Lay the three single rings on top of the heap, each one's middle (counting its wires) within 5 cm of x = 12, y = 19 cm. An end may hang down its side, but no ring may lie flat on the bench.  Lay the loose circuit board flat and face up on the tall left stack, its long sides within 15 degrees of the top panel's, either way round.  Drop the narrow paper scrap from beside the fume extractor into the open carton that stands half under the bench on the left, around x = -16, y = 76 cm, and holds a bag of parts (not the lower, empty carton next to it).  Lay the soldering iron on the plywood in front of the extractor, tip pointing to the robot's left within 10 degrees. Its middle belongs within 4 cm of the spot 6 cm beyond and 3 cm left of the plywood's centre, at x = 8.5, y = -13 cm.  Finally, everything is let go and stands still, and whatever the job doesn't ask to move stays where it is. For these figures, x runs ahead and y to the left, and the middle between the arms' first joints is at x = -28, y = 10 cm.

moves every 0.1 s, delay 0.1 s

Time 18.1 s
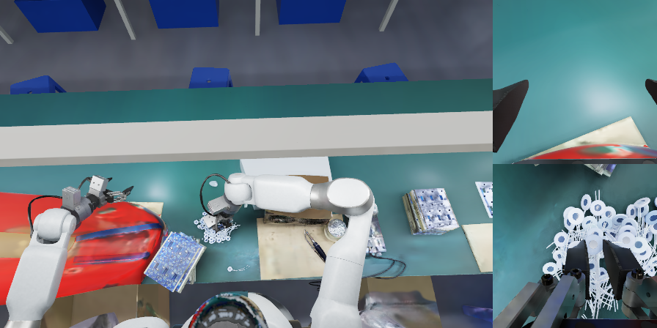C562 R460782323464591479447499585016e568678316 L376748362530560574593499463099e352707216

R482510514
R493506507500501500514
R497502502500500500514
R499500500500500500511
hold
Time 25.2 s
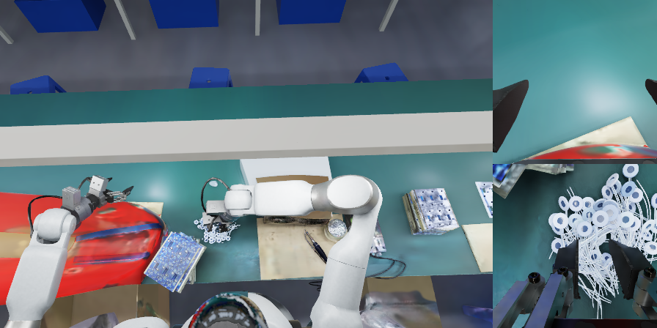C562 R468778322466594500496499600029e569660310 L376748362530560574593499463099e352707216

R568501482501520490506
R567501482501521491506
R567500484502521491506e524472473
R568500484502521490500e520473473
R568500485502523490500
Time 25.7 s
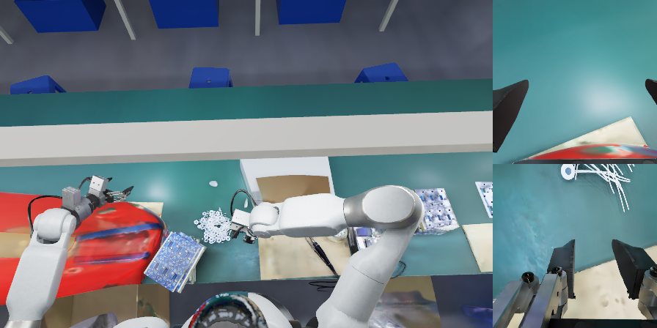C562 R501778315485598512535494593035e584649298 L376748362530560574593499463099e352707216

R567500484502523490500
R566500484502521491500
R566500485502519492500e514477470
R566500485501520492500e509474469
R569500485502521491500
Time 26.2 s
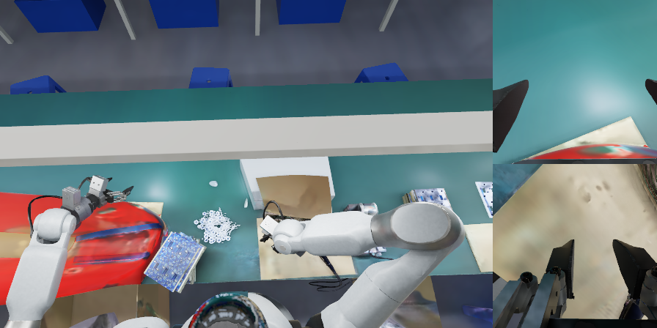C562 R534778308506599516566484573036e592640286 L376748362530560574593499463099e352707216

R565501486502523490500
R560503485501524490500e497485486
R549508492501514494500e500490489
R543513495501504497500
R529514494
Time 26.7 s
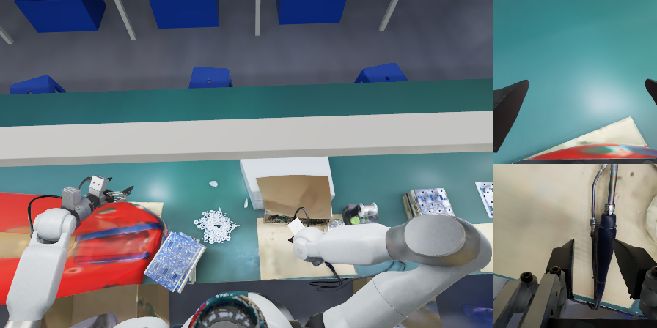C562 R560781304523596515581473552036e594635278 L376748362530560574593499463099e352707216

R518512495e499499499
R507506498e492495503
R505502500
hold
hold
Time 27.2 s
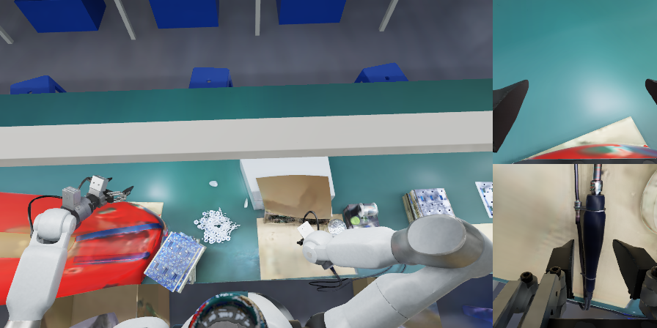C562 R566784302523596514581473552036e596636277 L376748362530560574593499463099e352707216

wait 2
R500507502
R500513504500499500500
R502515504
R503514504e493507514
R503510503e492503511
R502507501
